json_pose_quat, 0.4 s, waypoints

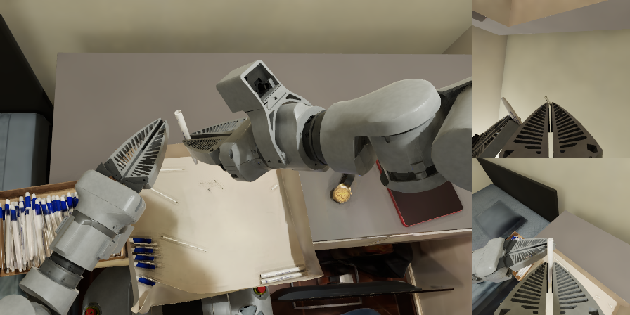R 610 -30 322, 36 48 -80, 66 -73 -14, 8. L 653 19 287, 81 -59 4, 58 78 -22, 4. Camera 372 27 881, 34 -19 -92, -14 -98 15
{"right": {"position": [0.610, -0.030, 0.322], "rotation": [0.173, -0.893, -0.321, -0.263], "gripper": 0.008}, "left": {"position": [0.653, 0.019, 0.287], "rotation": [0.655, 0.141, 0.680, -0.299], "gripper": 0.004}}

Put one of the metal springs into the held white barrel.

{"right": {"rotation": [0.172, -0.893, -0.321, -0.264], "gripper": 0.005}, "left": {"position": [0.647, 0.034, 0.340], "rotation": [0.701, 0.130, 0.623, -0.322], "gripper": 0.002}}
